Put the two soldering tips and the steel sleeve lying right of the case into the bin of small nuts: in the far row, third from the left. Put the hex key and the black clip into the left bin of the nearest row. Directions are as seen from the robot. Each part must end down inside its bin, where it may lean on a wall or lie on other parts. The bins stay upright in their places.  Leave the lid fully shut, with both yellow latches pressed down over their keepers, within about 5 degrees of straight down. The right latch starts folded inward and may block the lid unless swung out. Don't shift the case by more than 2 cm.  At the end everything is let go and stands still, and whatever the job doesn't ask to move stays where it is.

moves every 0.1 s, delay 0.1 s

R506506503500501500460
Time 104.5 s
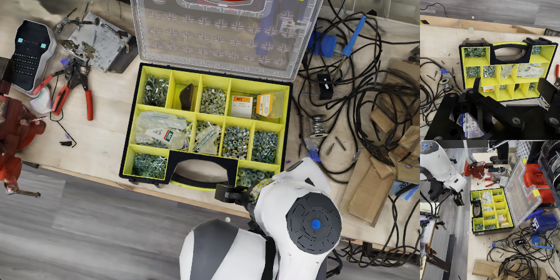C578 R518722271486598517402484513088e499645142

R511511507499502500460
R528526516498505499460
R543538526497507498460
R558550534496509497460
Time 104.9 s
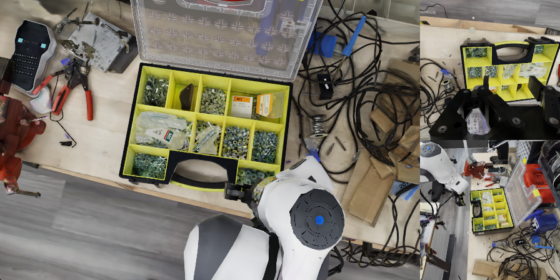C578 R521725273487598517402484515059e500644146

R566557540494510497464
R570559544494510497474
R572559547494510496484
R572559548494509496494
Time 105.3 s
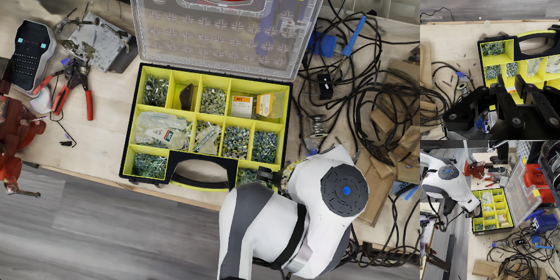C578 R538742282490598514405486527021e504644163

R572558548494509496500
R572558548494509496500
R572557549494510497500
R570559549494511497500
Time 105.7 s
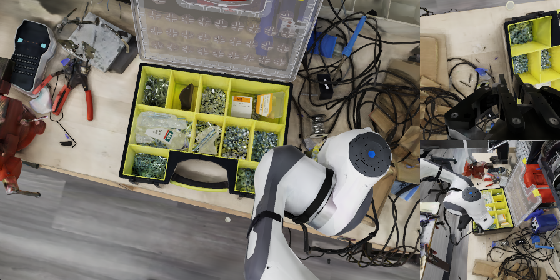C578 R557759292494599509407492537018e511649186

R569561550495512498500
R561569547495512498500
R554576543495512498500
R539581533496511498500
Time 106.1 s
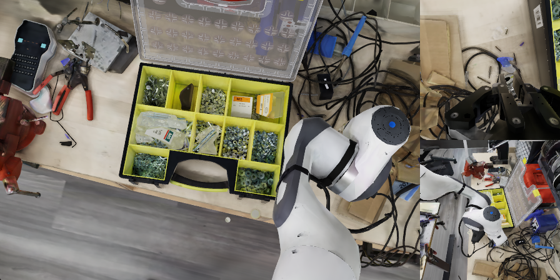C578 R575777303498600503411497546018e519662206

R526584526497510498500
R516568519498508498500
R510550514500505499500
R506525512501504500500
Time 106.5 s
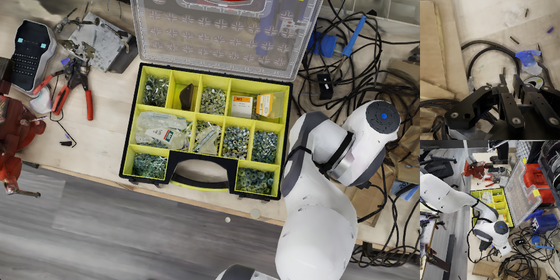C578 R583801307500600498415501553018e525677220

R504508510502503500500
R503498509502503500500
R502496507
R502497505
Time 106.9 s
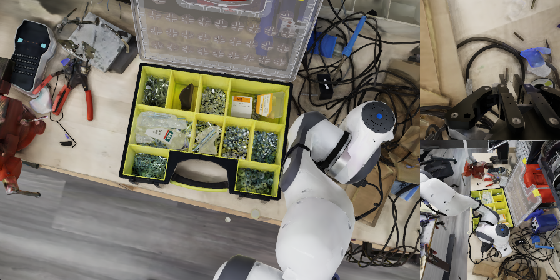C578 R583806309500600498416501554018e526681223

R501498504
R501499503
hold
hold
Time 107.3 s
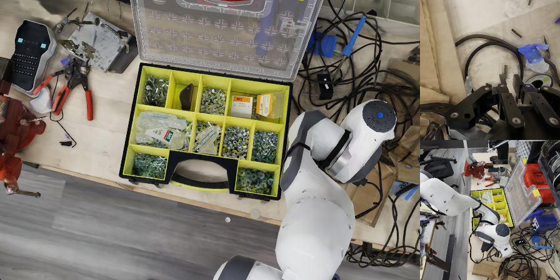C578 R584805310500600499417501555018e526681223

hold
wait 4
R500506503500499500500
R501511505501498500500
R501516505
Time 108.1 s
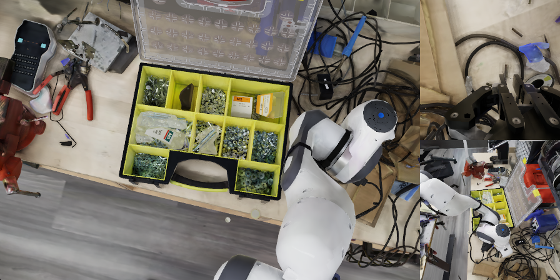C578 R584806310500600499417500556018e526681223

R502518504
R502516502
R502513502
R501509502
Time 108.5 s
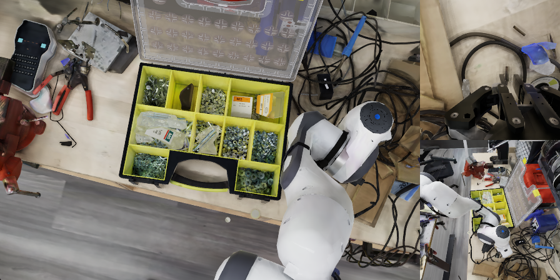C578 R584811311500600500417500556018e527684224

R501506502
R500505501
R501505501
R501505501
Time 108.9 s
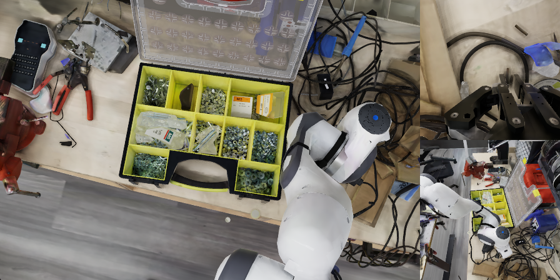C578 R584813311500600500417500556018e527686225

R501505501
R500504499
R499504498499498501500
R499504498
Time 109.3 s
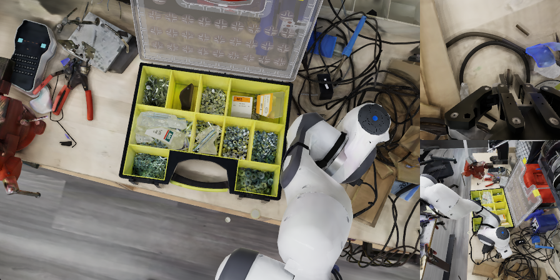C578 R584814311500600500417500556018e528686225

R499504498
R499504498
R499504498
R499504498
R499504498
R499504498
R499504498
R499504498
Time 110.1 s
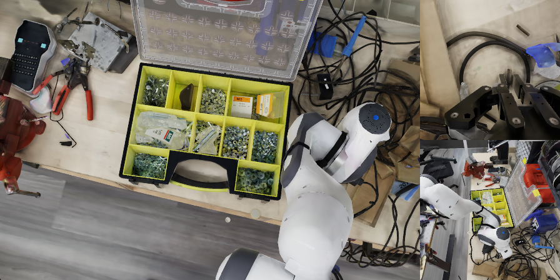C578 R584814311500600499416500555018e528687225

R499504498
R499504498
R499504498
R499504498
R499501498500500500482
R499498498500500500482
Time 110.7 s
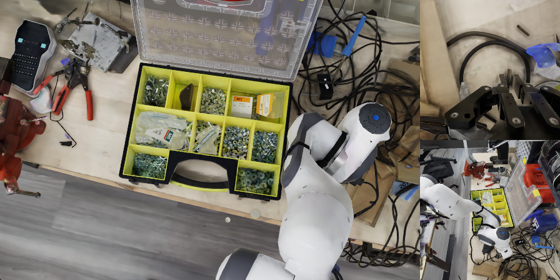C578 R584814311500600499416500554017e528687225

R498498498500500500485
R497498499500500500495
R497486499500500500495
R497475499500500500495
R497451499500503500495
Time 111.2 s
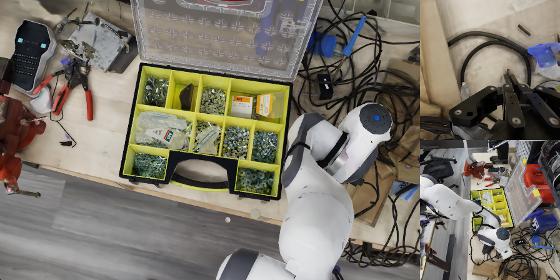C578 R584814311500600499416500554005e528686225

R497428499500506500495
R490407500500511500495
R483396500500515499495
R461405505499517499495
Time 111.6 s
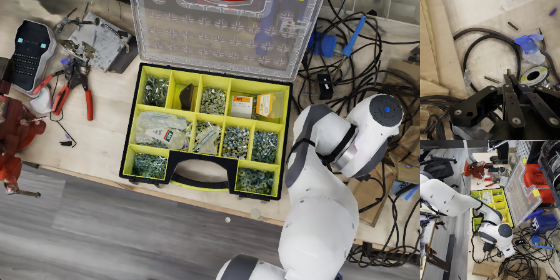C578 R584799313498600500419498558005e526681222

R443420510498518498495
R426447515498519498495
R418468517497519497495
R416483517497520497495
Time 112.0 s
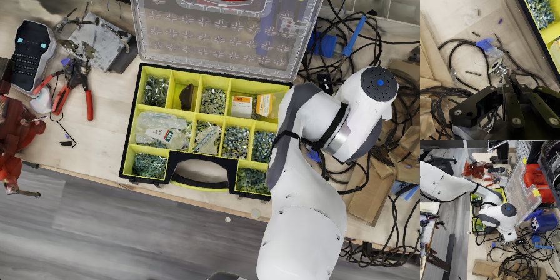C578 R568778320496600501428496570006e518672218

R418490517497520496495
R421490517498520496495
R424490518498520496495
R425489521499520496495
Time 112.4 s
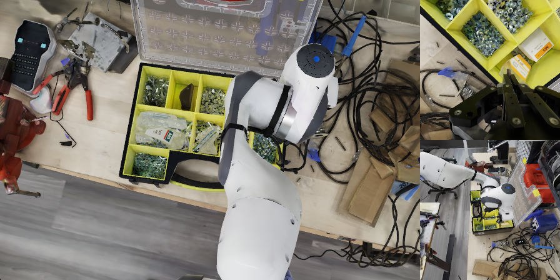C578 R540777329496600500441498581006e508671220

R426489525499520496495
R427494527499520496495
R428499529499519496495
R444516526499515496495
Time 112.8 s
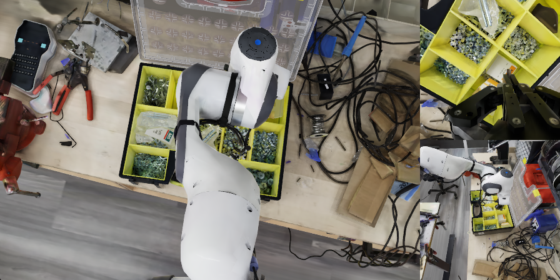C578 R515776336496600500456498590006e499674222

R459530523500511496495
R481544516500508497495
R495551511501506497495
R503545509502505498495
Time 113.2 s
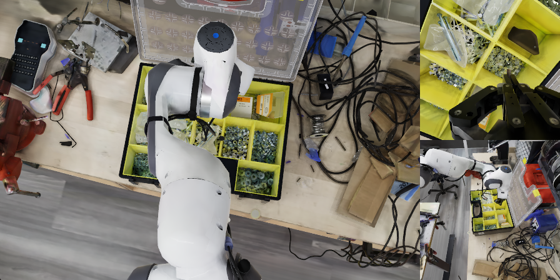C578 R500787341498600498463501593006e494681227

R503535508503505498495
R501522506502504499495
R500513505502504499495
R499503505502504500495
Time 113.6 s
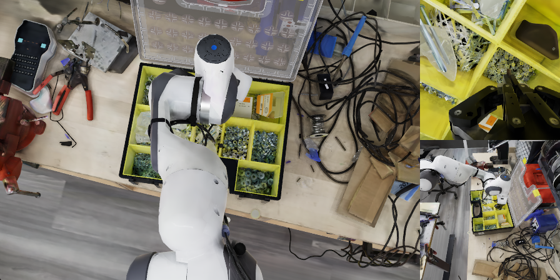C578 R501801341499600498464502593006e493688231

R499496505502504500495
R499492505502504500495
R499490505503503500495
R499490505502503500495
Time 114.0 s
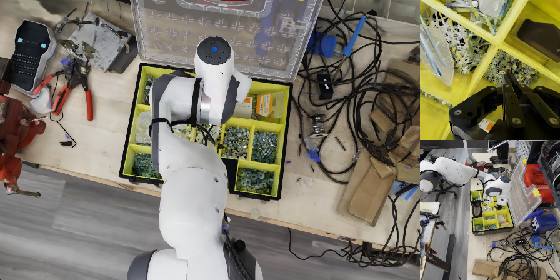C578 R502804341499600497464502593006e493690232

R499490504502503500495
R499491503502503500495
R499493501
R499495499
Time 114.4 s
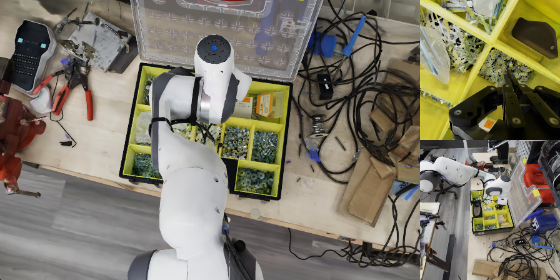C578 R501802343499600499466501594006e493690232

R499496497
R499497497
R500499496
R500500495
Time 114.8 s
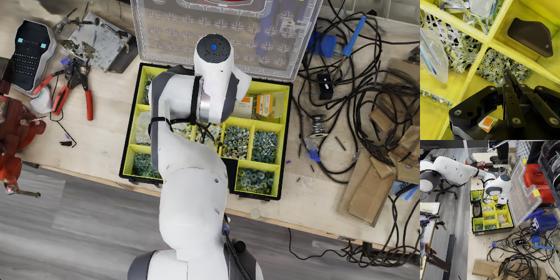C578 R501801343499600500467500594006e493689232

R500501495
R500501496
R500500498
hold
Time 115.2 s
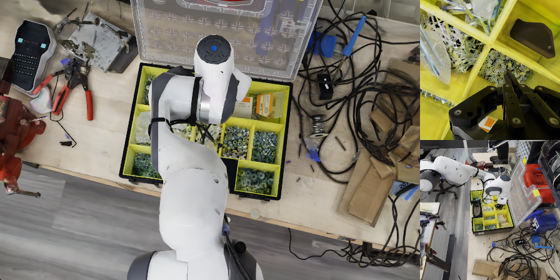C578 R501801342499600499467500594006e493689231

hold
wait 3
R501504500
R501508500
R502508500
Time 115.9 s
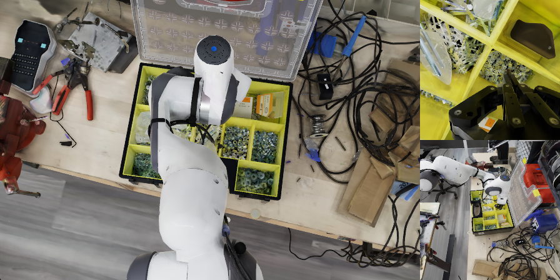C578 R501801342499600499467500594006e493688231

R502507501
R501505502500500499514
R501503503500499499508
R501494503500499499507
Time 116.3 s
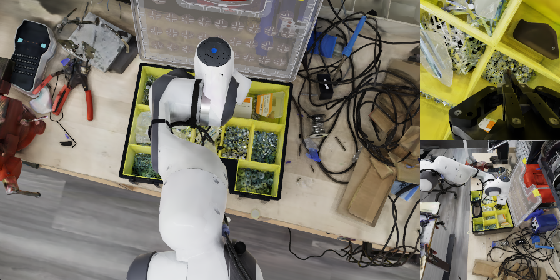C578 R501802342499600499467500594011e493688231

R501485503
R502459503500495499500
R503436501500491499500
R523426493499478499500
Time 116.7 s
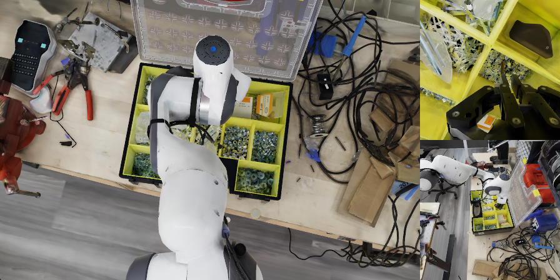C578 R501798343499600501466499594013e494686230

R543426485498468500500
R569450475497461500510
R586475467497458500510
R593495463497456500507
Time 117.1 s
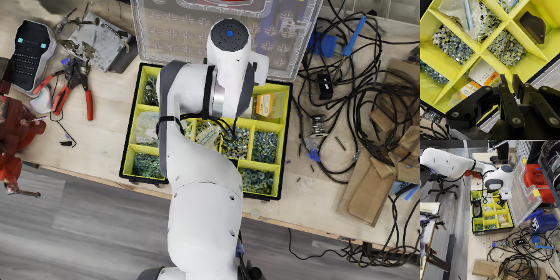C578 R512777341500600502440499580020e498677225

R592504462497455500500
R589504465499454500500
R587502468500454501500
R586500470500454501500
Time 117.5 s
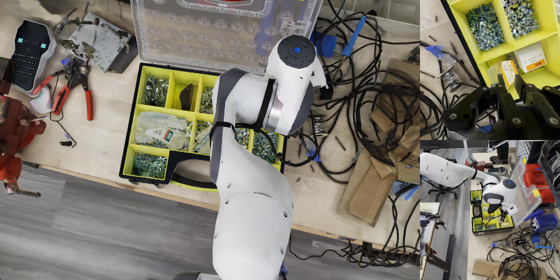C578 R542778331500600499412501547023e510673221

R587498471500454500500
R588499473501454500500
R588501474501454500500
R581520478501454500500
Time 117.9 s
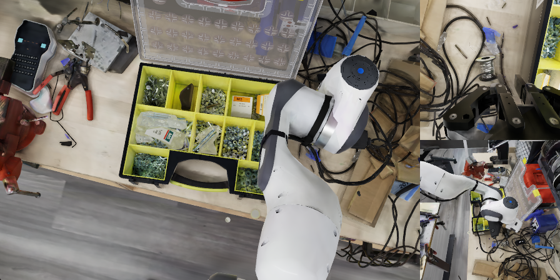C578 R568778321500600499400500504023e521672218

R575539482501454500500
R553563493501459500500
R534580502500463499500
R518573509500474499500
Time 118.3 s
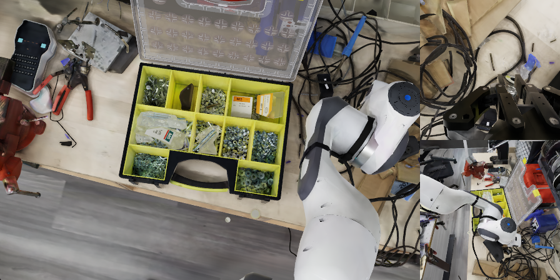C578 R587788312499600499407499462023e531676217

R510558513501484499500
R509533514501492499500
R512513513501495499500
R514501511501497499500
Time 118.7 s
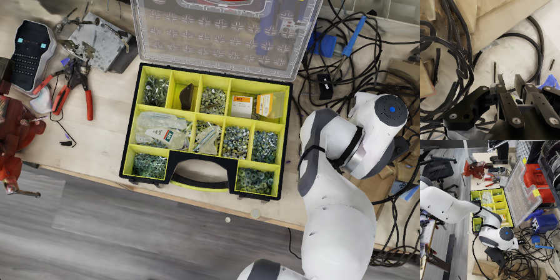C578 R587805312499600498414499448023e535684221

R513498510
R512500508
R511502506
R510503505
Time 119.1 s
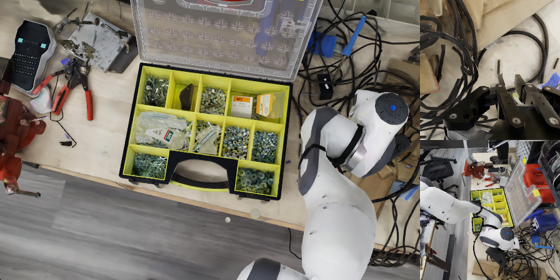C578 R589805313500600500415500447023e535685221

R507503504
R504501503
R501500502
R499498501
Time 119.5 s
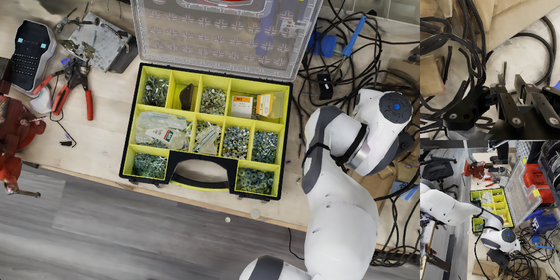C578 R591806314501600499416500446023e536687222

R498498500
R498498499
R499499498
R499499498
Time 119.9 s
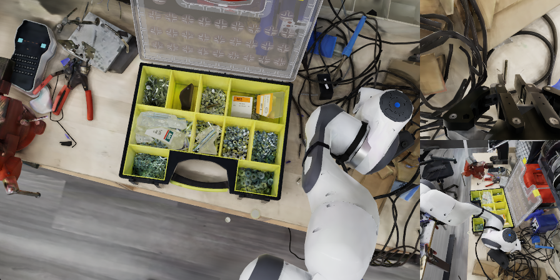C578 R591806315500600499416500446023e536688222

R499499498
R499499498
R499499498
R499499498
R501505500
R502510502501500499500
R502515502
R502519502
R503519503
R504517505
R504515505
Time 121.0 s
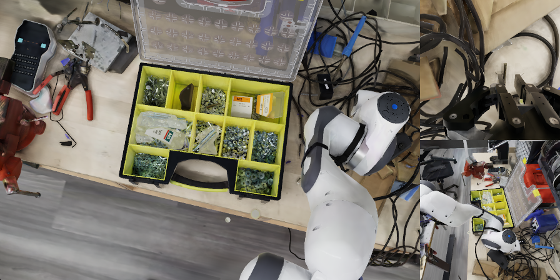C578 R590809314500600498416499446023e537689223

R504512506
R504511507
R504510507
R504509506
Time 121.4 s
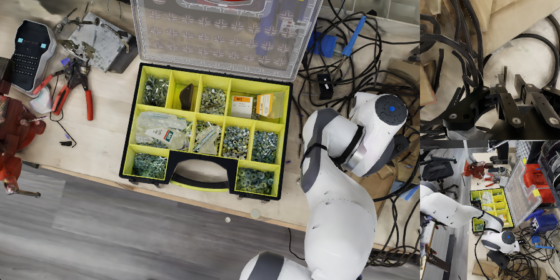C578 R590812314500600498416499446023e537691223

R503509504501500499500
R503507505
R503506505
R503505506
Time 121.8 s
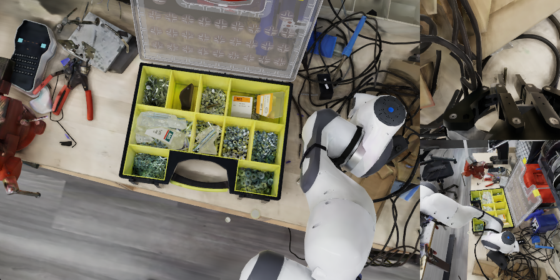C578 R590813313500600498416499446023e537691223

R503504506
R504504506
R504504506
R503504506
R503503505
R502503503
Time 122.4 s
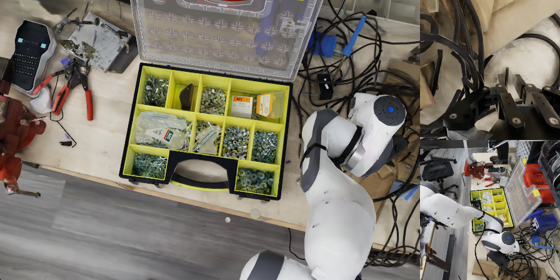C578 R591814314500600498416499446023e537692224

R501503502
R500503500
R500502500
R499502499
